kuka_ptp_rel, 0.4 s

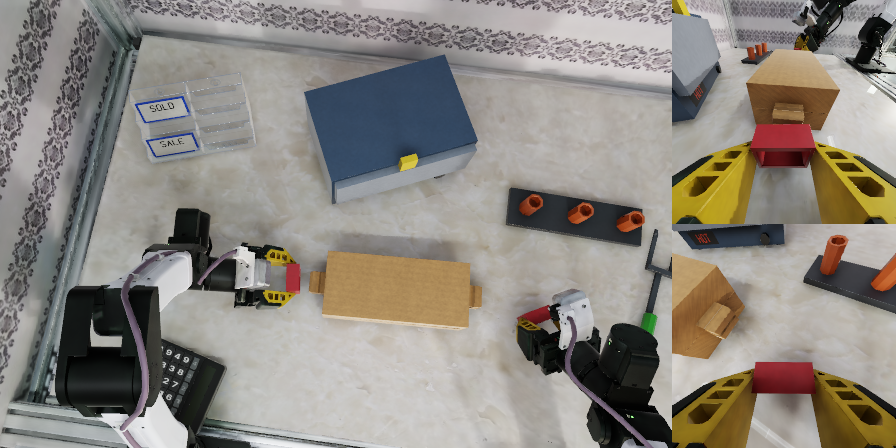R joints 1 72 22 0 -22 -15, 291 -243 49, 61 36 -71, 44 -89 -8, 46. L joints 6 116 52 -28 75 91, 306 179 40, 10 -96 -27, -99 -11 4, 46. Camera 188 83 946, 24 3 -97, 13 -99 0

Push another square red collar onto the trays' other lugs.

R: PTP_REL {A1 -4.79, A2 9.70, A3 9.12, A4 -12.69, A5 -11.87, A6 -21.05}
R: GRIP(0.0)
L: GRIP(0.0)
